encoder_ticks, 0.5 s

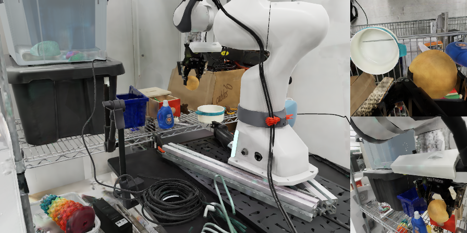R joints -44 23 30 -122 -16 143 -3, 567 -141 195, 5 1 -100, 0 100 1, 55. Camera -555 552 457, 84 -46 -30, -48 -88 0
1543,2305,2391,661,1861,3677,2015,55

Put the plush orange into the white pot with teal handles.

1542,2392,2334,771,1835,3622,1962,15
